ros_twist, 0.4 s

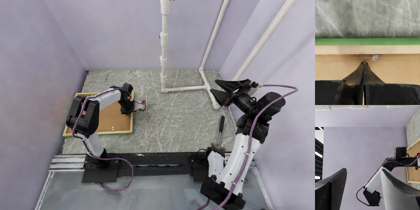R 230 -256 422, 86 50 -1, -1 0 -100, 52. L 305 184 34, -1 -24 -97, -100 -4 2, 0. Camera -123 6 855, 52 -3 -86, -2 -100 2

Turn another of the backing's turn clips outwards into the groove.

right_twist: {linear: {x: 0.000, y: 0.000, z: 0.000}, angular: {x: 0.00, y: 0.00, z: 0.00}}
right_gripper: {position: 0.053}
left_twist: {linear: {x: -0.009, y: -0.023, z: -0.036}, angular: {x: 0.00, y: 0.01, z: -0.02}}
left_gripper: {position: 0.000}
